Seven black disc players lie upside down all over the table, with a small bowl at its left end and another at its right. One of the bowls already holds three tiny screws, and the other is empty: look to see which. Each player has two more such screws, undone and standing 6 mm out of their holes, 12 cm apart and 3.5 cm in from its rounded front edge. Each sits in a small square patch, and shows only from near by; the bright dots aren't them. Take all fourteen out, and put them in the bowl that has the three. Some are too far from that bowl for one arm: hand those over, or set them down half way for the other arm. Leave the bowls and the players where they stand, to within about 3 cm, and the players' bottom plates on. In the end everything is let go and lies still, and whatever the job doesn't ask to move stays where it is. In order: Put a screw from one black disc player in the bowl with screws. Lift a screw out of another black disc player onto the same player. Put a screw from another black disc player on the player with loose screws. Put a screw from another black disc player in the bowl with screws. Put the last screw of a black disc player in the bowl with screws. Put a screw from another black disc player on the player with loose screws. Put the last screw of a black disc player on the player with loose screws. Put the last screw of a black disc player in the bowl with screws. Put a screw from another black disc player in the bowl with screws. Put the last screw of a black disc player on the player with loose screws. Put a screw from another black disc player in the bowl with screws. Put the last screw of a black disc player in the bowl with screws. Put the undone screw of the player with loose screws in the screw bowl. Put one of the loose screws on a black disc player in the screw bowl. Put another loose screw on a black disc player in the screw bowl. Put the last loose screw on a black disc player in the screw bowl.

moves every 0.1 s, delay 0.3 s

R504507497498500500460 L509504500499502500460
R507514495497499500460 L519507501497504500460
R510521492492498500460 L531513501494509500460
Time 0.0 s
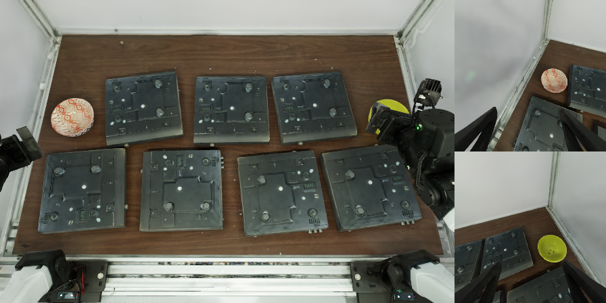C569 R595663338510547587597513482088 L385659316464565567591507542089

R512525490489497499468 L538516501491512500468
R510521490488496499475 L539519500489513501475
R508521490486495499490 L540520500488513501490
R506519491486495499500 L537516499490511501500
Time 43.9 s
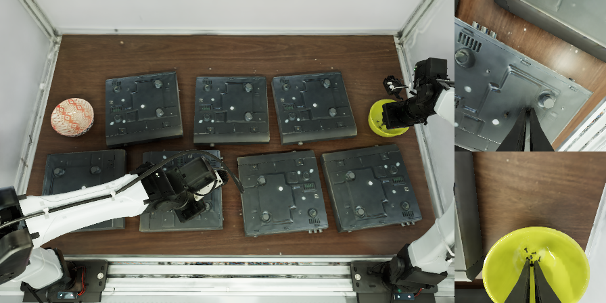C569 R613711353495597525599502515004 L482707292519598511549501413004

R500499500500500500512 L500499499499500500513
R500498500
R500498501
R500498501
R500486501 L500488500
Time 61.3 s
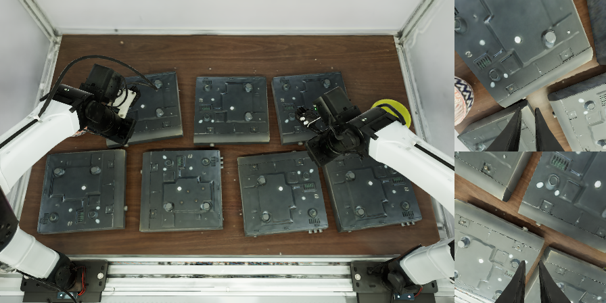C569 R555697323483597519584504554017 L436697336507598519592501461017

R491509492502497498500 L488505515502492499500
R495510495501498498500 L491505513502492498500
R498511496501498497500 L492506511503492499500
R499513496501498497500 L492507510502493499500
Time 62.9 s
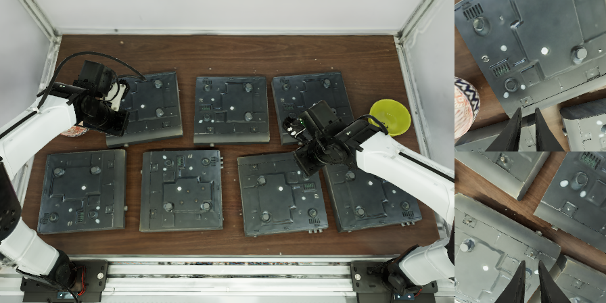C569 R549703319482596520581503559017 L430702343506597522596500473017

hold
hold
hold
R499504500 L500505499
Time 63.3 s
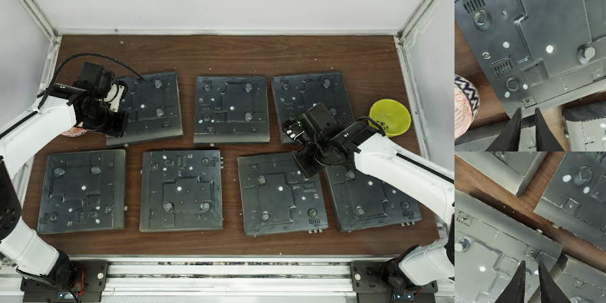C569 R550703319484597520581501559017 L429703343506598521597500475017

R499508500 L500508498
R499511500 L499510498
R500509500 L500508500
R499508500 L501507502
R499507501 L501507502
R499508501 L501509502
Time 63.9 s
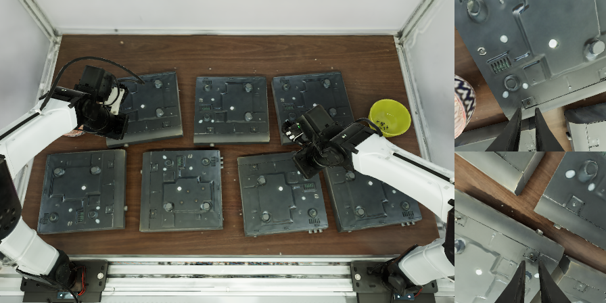C569 R550706319484597519581501559017 L429705342505598520597500475017

R499507501 L500508501
R499504501 L501504502
R499503501 L501503502
R499503501 L501503502
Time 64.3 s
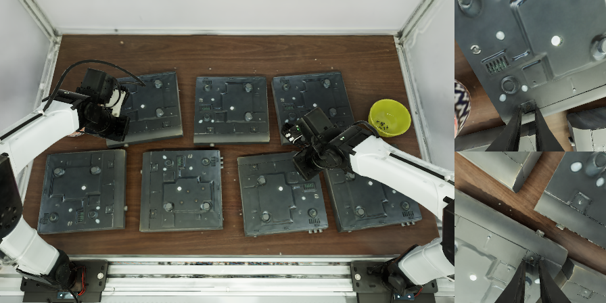C569 R550708319484597519581501559017 L429707342505598521597500475017

R499503501 L501503502
R499503501 L501503502
R499503501 L501503502
R499503501 L501503502
R499503501 L501503502
R499503501 L501503502
R499503501 L501503502
R499503501 L501503502
R499503501 L500503502
R499503501 L500503502
R499502501500500501483 L500502502501501499482
R500500500500500501483 L501500501501501499482
R501500500500500500492 L500500500500501500492
hold
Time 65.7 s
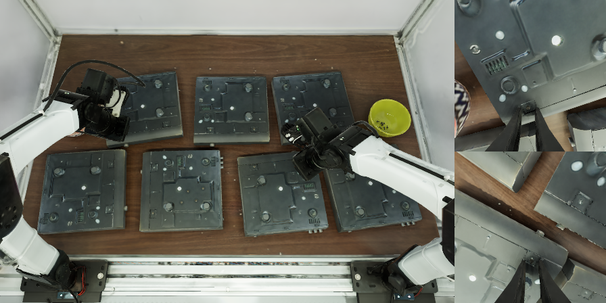C569 R550708319484597519580501559012 L429708342505598521597500475013

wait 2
R501488499 L500488499
R501476499 L500476499
R501467499 L500468499
R501460499 L500460500
R501461499 L500459500
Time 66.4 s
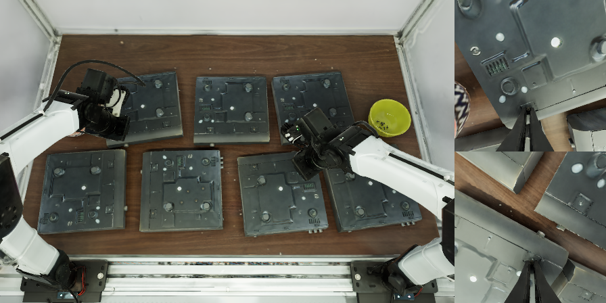C569 R550708319484597519580501559004 L429707342505598521597500475004

R501463499 L500460500
R510469503 L508464495503502499497
R518473507501502501496 L516467489503503499497
R530477513501504501496 L527471483503507499497
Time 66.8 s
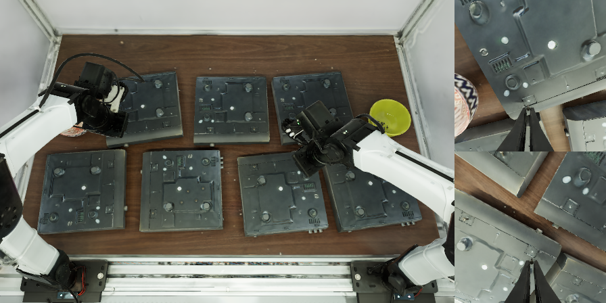C569 R549701319485597518580501559004 L429702342505598518597500475004

R537478519502507502496 L538474478504510499497
R540480522502507503496 L541478475503511498497
R539481523502506503496 L537483474502511499497
R534482520502505503496 L529486476501509499497
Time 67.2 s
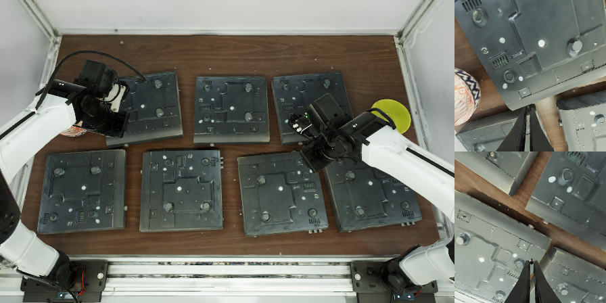C569 R555699321487598518582501557004 L433698339505598519596500472004

R533482520503504504496 L528488476501509499497
R533484520502504504496 L529488474501509499497
R531485520502504504496 L529487475502509499497
R532485522502505503496 L531486476502509499497
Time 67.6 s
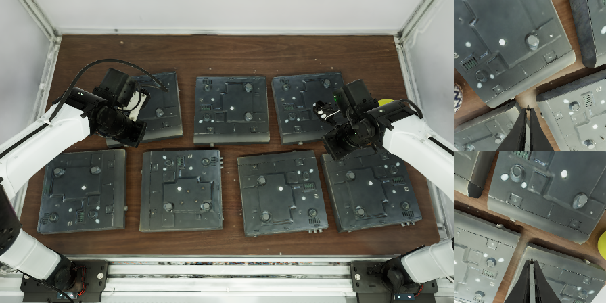C569 R569698328490598520587499549004 L444697333508598519592500460004

R532488521501504503496 L531487476502509499497
R531492519500504503496 L528487478502508499497
R534494519499505503496 L529487477502509499497
R534493520499505503496 L529487477502509499497
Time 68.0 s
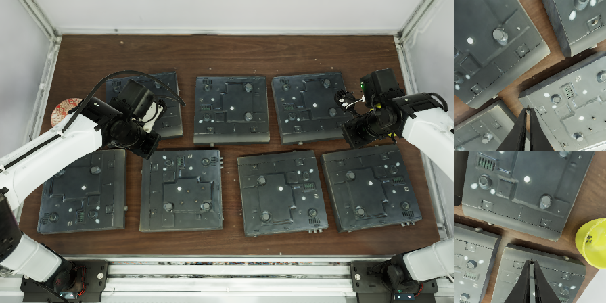C569 R580696335490597523591499542004 L453697326510598517587500451004

R532492520500504503496 L528487478502509499497
R533493520500504503496 L530488478501509498497
R534494519500505503496 L531489479501509498497
R532494518500505503496 L530489481501509498497
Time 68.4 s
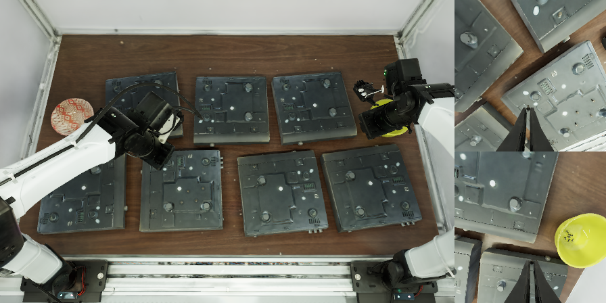C569 R592696341492597523594499535004 L462697320511598517582500442004

R532502518500505503496 L532493480501509498497
R529508516500505503496 L533497482502509498497
R526512516500505504496 L533500484502509498497
R516506514502503503496 L526497492502506498497
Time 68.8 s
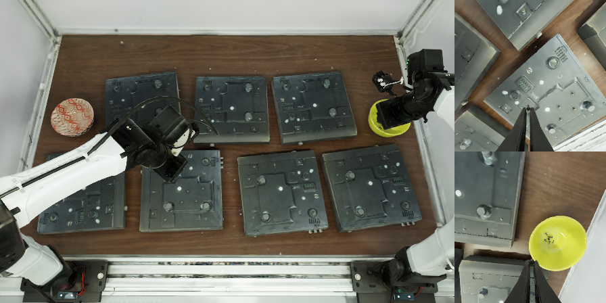C569 R604697347494597524596499528004 L470697313513598515575500434004

R509504514504503503496 L520501497502506498497
R503503513505503503496 L515503501502506497497
R503507512505504503496 L515505501503507497497
R502511508503504503496 L514507498502508497497
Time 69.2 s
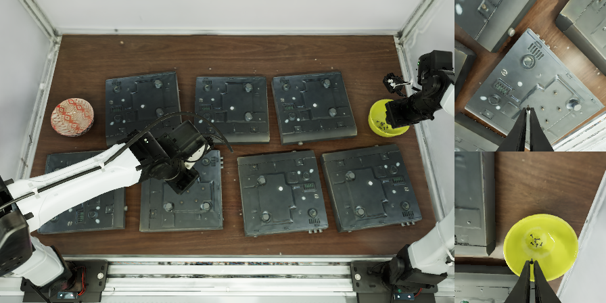C569 R612703349495598520597500523004 L477700307513598513569500428004

R502512504501505503496 L512508496502508498497
R502510504501505503496 L509509495501507499497
R502507504502505503496 L508507496501506499497
R502507503502505503496 L507507496500506499497
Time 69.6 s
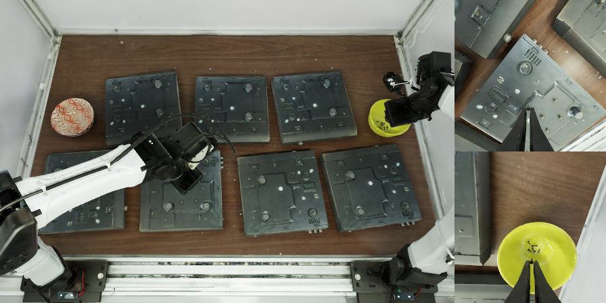C569 R612706352495597523598499522004 L479702308515598514567500426004

R502508502501505503496 L507507496500506499497
R502507502501505503496 L506507495500506499497
R502504502501504503496 L506504495500505498497
R502501501501504502496 L506501495500504498497
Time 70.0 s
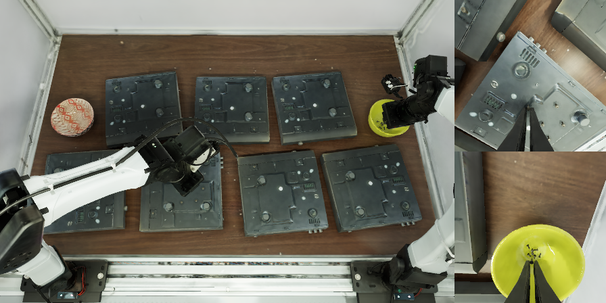C569 R613709352496597524598500520004 L479705308515598515565501424004

R501499502501503502496 L505500495499504499497
R501498501501503502496 L504500494499504499497
R501498501500503502496 L504500493499504499497
R501499500500502502496 L504500493498503499497
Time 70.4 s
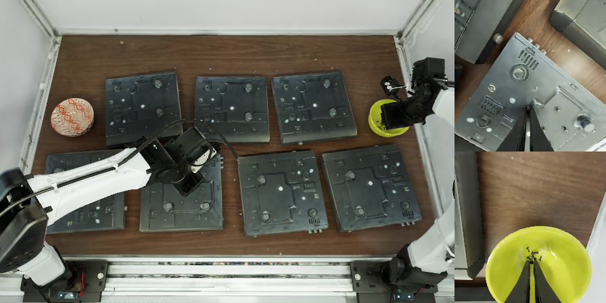C569 R613711353496597524598500519004 L480707308516597515563501423004

L503500493498503499497
L503500493498502500497
L502500494
R498499501 L501500495
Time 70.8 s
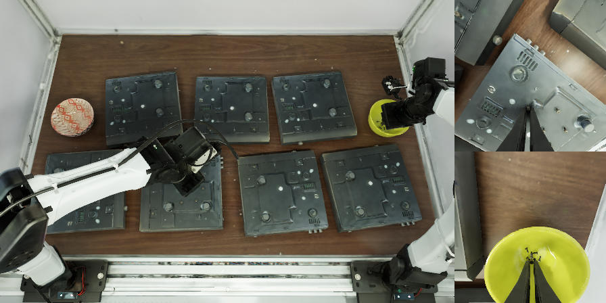C569 R613711353496597524599500516004 L480707308517597515562501422004

L499500498
L497500500
L497500501
L497500501
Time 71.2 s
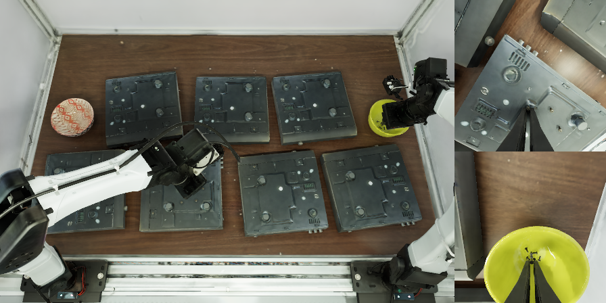C569 R613710353495597525599501516004 L482707306518597514561500420004

L497500501
L498500501
R500498501 L498500501
L498500502
L499500502
L499499501
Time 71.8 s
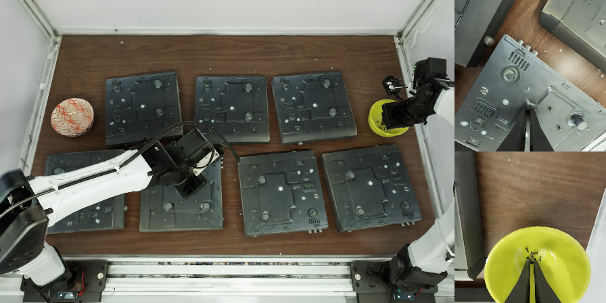C569 R613710353494597524599502516004 L482707306518597514561500420004

hold
hold
R500500500500500500514 L500499502501500500515
R500500500500500500514 L500500502501500500515
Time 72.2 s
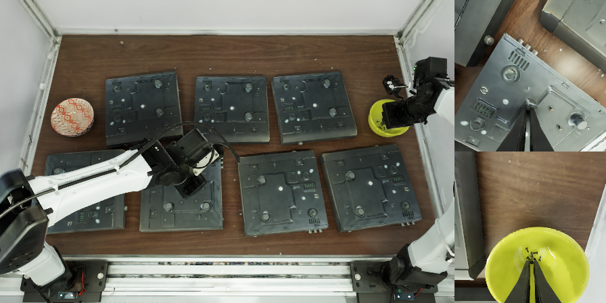C569 R613710353494597524599502516004 L481707306518597513561500420004

R500500500500500500513 L500500502501500499513
L503498505
L504496505502500497500
L505497504502500497500
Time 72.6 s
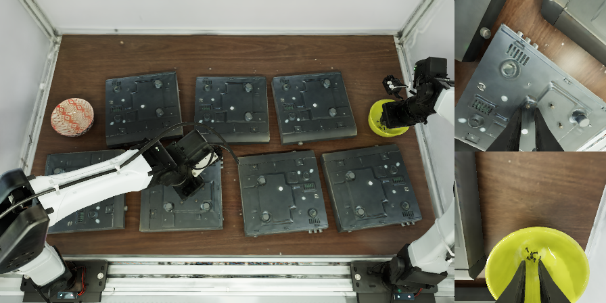C569 R613710353494597524599502516016 L480707305516598512561500420017

R500488500 L505486504502500498500
R500476500 L504475503502500498500
R498467500 L503467503
R495464498501498500500 L502462502
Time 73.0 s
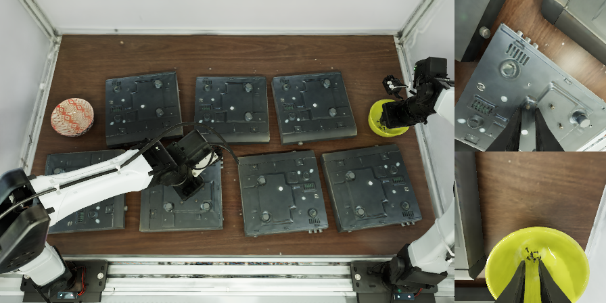C569 R613710353494597524599502516017 L480707305516598512561500420017

R483464494500496500500 L495461501501499498540
R473463492501494500500 L489460500501497499540
R459467492502492500500 L479463500502495499540
R452473492502491500500 L472466503502492499532
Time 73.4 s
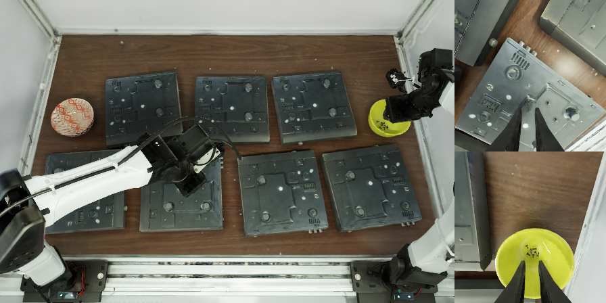C569 R613704354494597523599502516017 L482702306516598512561500420025

R455480493502493500500 L471472503502491498525
R457486493502495500500 L467479502501489499510
R459488494503496500500 L463487499500489500500
R461488495503497499500 L463492497499489501500
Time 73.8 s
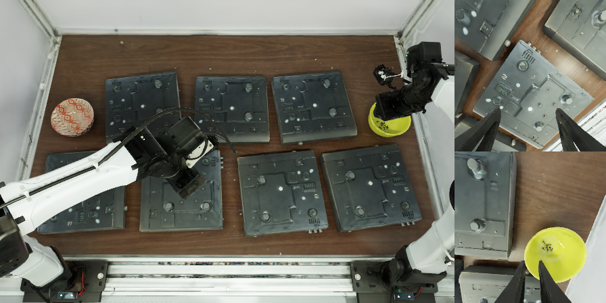C569 R601698352492597522597503525017 L478693308518597514563500423082

R459489494503496499500 L463492498500488501500
R459490494503496499500 L464491499501487500500
R463490495503496499500 L465493499501488500500
R462490496504496499500 L464493499500487500500
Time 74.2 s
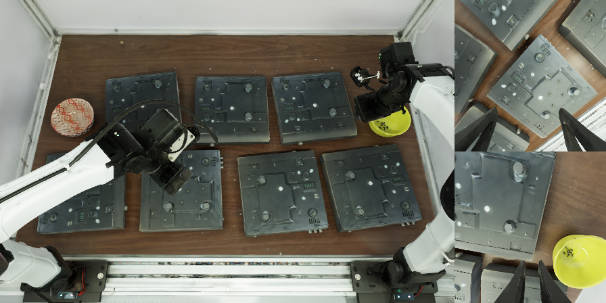C569 R587698351489597520594504533017 L469689309517597517570500429087

R460491498504496499500 L464493500500487500500
R462492499504497499500 L466494499500488501500
R460493499503497499500 L464494498500488501500
R460498499502497498500 L464494498500488501500
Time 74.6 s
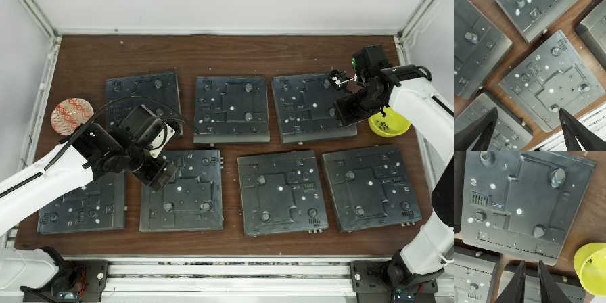C569 R574698348487597519592504540017 L460687311516597521578500437087

R463501499501497498500 L465495497500488500500
R461504496500496497500 L464495498500488500500
R461504495500496497500 L464495497500488500500
R464502496501497497500 L467495497500489500500
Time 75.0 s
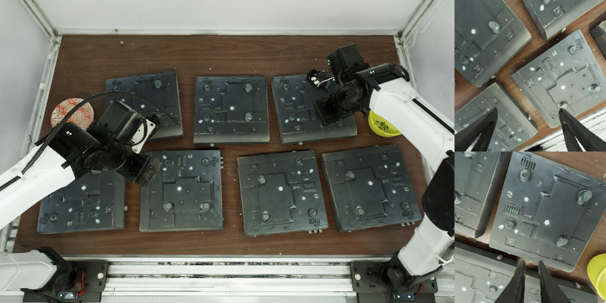C569 R560695348485597521589504546017 L450685312514596523585501447087

R462502496501496498500 L467495496500489500500
R462502496501496498500 L466496496499489500500
R464502497501496498500 L467497496499489501500
R462504496501496498500 L467497496499489500500
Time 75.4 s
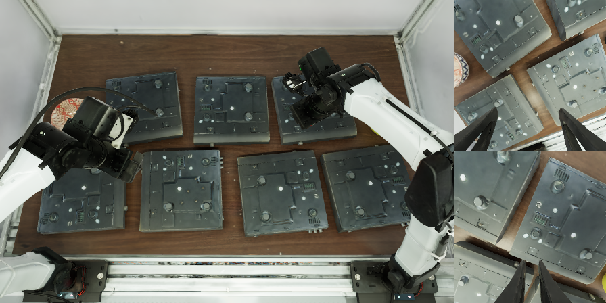C569 R547696346484597520585504552017 L441683314512596526590500457087

R462505495500496497500 L469497495499490500500
R464505496500497497500 L469497495499491500500
R477504497500498497500 L478498494499494500500
R484507496500498497500 L481499494499495500500
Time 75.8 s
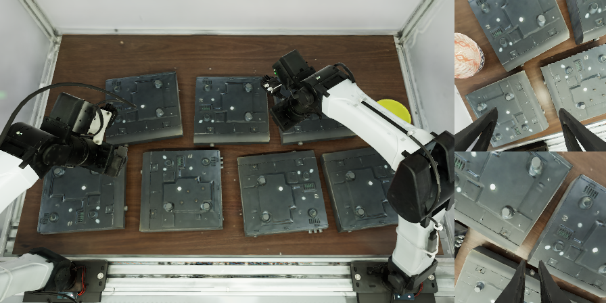C569 R534697345482596519582504558017 L431681315509595529595500468087

R489508497501498497500 L482500494499495500500
R487508499501498498500 L480500494499495500500
R485508498502498498500 L481499494499495500500
R486507499502498498500 L486499494499497500500
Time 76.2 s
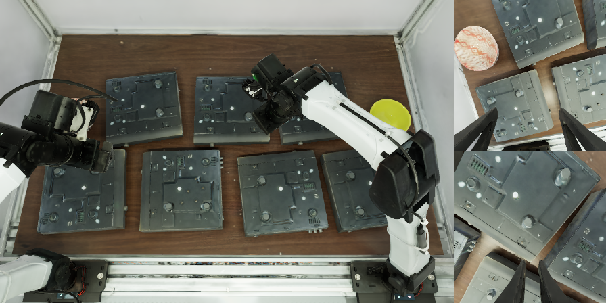C569 R525698344481597517579504562017 L424680316506595530597501477087

R490506500502498498500 L489500493499498499500
R494507502502499498500 L490500494499498499500
R497508502 L491499494
R497509502502499499500 L491499494499498499500
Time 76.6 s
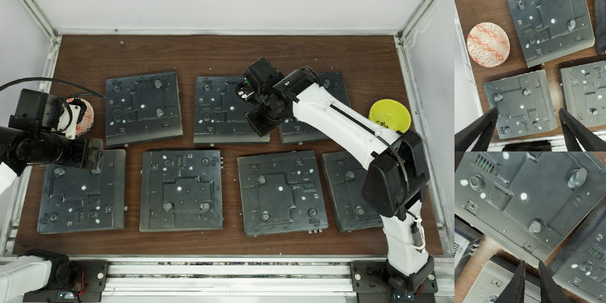C569 R521701343482597516577504564017 L418679317504595531599501483087

R496509502503498499500 L493500494
R496507502503498499500 L496500494
R497507501502499499500 L499499494
R499508499 L500499494
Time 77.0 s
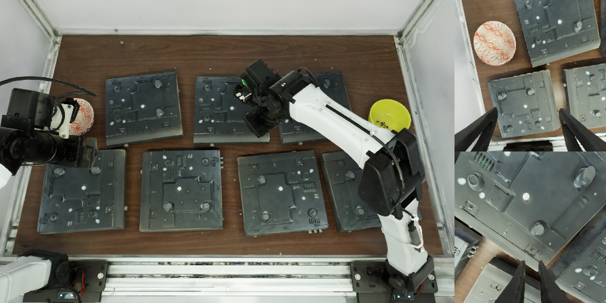C569 R520702343482597516577504564017 L415679317503595531599501486087

R499507499 L501499494
R499507499 L500499494
R499507499 L500501496
R499507499 L500502497
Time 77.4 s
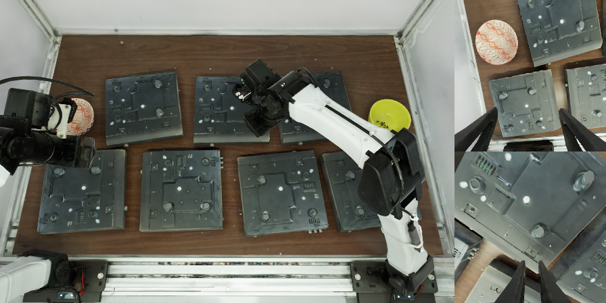C569 R520702344481597517577504564017 L414679317503595531599501487087

R500505499 L500503498
R501502501
hold
hold
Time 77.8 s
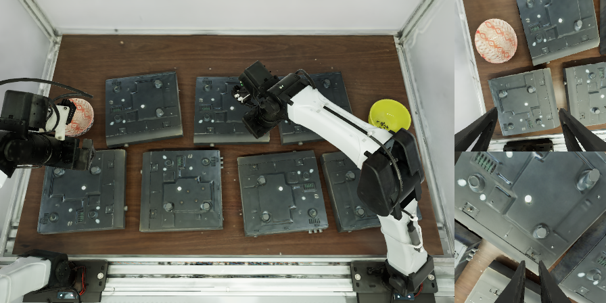C569 R519704343482597517576503565017 L414678316504595531599500486087

hold
hold
hold
R501503500
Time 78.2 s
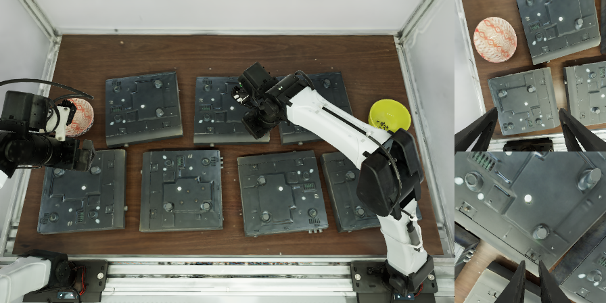C569 R519704344482597518576502565017 L414679315504595530599500486087

R500506501
R500509501
R500508501
R501509500
R501509500
R500510501
R500506501
